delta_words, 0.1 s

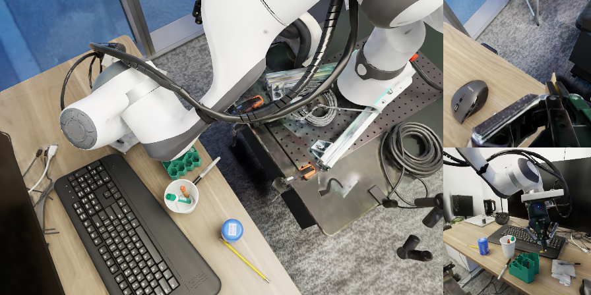R -167 670 408, 16 75 64, 93 10 -36, 6. Camera 863, 0 93 36, 100 0 0

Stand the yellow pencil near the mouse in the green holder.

R right 5 up 35 near 36 tipaway 21 ccw 11 tipright 5 close 6
